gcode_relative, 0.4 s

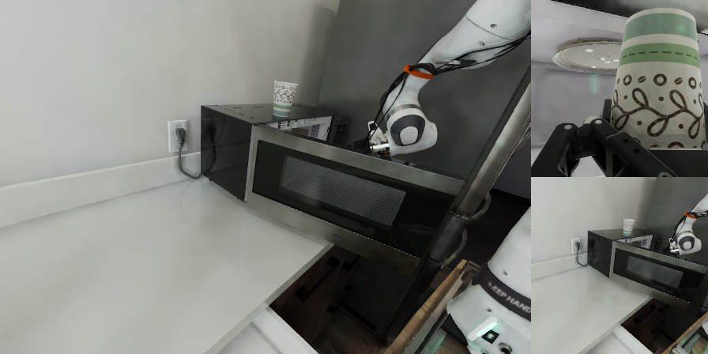R 566 -77 178, 75 48 -45, -53 85 0, 75. Camera 61 602 449, 70 -58 -42, -59 -80 12

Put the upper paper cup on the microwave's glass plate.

G91 G1 X0.3 Y0.5 Z-0.7 A0.0 B0.0 C0.0 S75.2
